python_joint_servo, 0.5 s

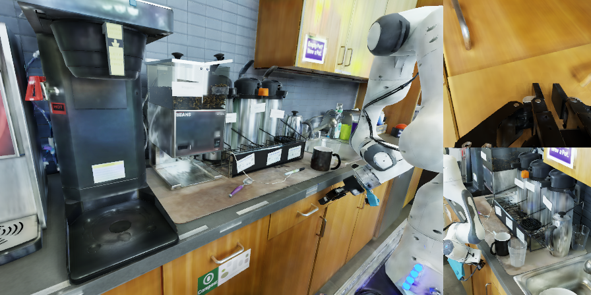R joints -33 27 -16 -144 91 128 -133, 352 -228 53, 60 38 -70, -13 92 38, 18. Camera -17 631 504, 75 -60 -27, -61 -79 5
arm.servo_j([-0.582, 0.463, -0.287, -2.510, 1.580, 2.235, -2.330])
arm.gripper.move(0.018)

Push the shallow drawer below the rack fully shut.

arm.servo_j([-0.574, 0.445, -0.285, -2.504, 1.578, 2.216, -2.295])
arm.gripper.move(0.017)
